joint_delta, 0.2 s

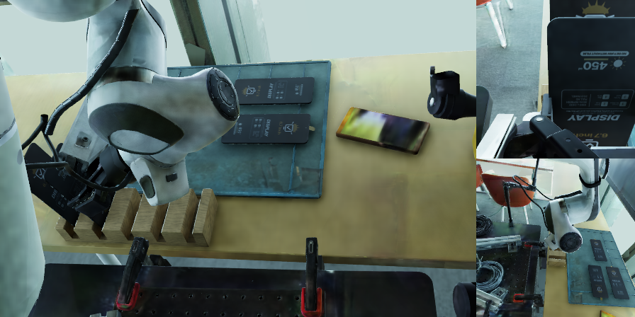R joints -5 29 17 -135 84 133 20, 430 261 99, -2 83 -56, 100 3 0, 72. Camera -4 -198 714, 61 25 -75, 17 -97 -19

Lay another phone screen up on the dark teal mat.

R500483503492499498510459
